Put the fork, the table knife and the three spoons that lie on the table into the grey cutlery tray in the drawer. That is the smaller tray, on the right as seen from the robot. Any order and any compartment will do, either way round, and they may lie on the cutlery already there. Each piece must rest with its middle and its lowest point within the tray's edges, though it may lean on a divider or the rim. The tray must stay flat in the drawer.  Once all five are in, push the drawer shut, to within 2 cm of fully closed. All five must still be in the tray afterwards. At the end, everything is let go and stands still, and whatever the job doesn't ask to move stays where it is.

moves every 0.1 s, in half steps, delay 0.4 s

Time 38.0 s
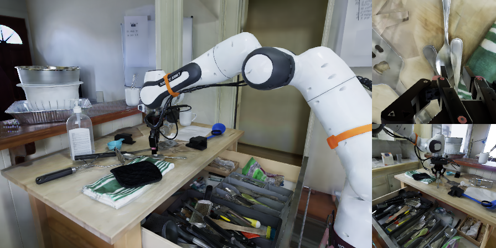C516 R465597481499600501496501400030e557500406

R495516507
R493512509
R491512510
R491510510
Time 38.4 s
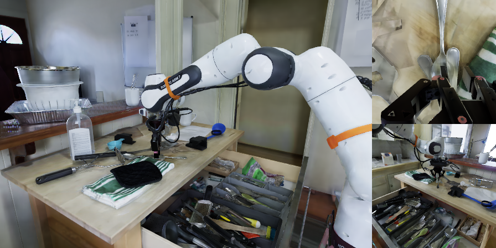C516 R467600479501600500497500400030e557500406

R492508511
R492508511500496502469
R492508511500496502469
R491508510500496502472
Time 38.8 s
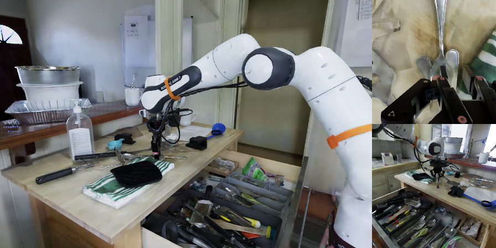C516 R468600479501600500497500400030e557500406

R491508508500498502482
R491506506498498502491
R490504504
R492500503
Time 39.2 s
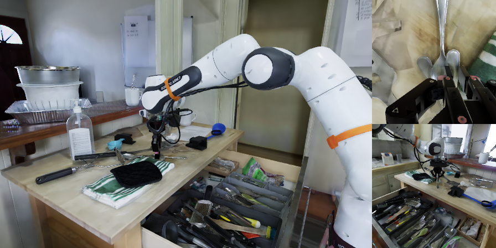C516 R468601480501600500498500400013e557501407

R494500501
hold
hold
R501502496
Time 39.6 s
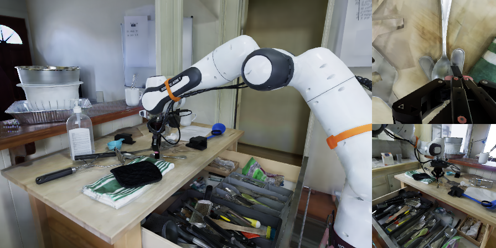C516 R467601481500600500499500400000e557501407

R503502495
R503494495
R503488495
R503466495
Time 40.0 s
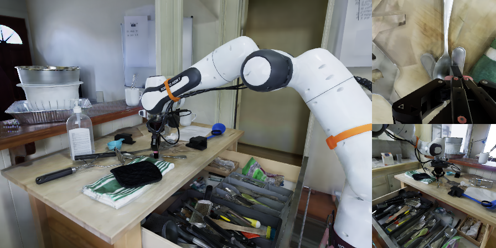C516 R466601481499600500499500400000e556502408

R504446497
R504414497
R506390497
R509408494
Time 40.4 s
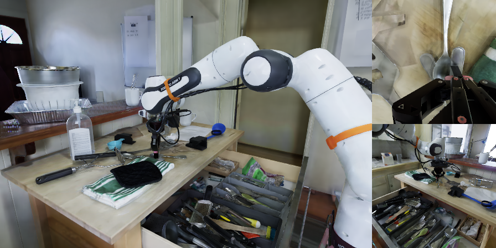C516 R466601481499600500499500400000e556502408

R511434492
R513466490
R513484490
R511490492
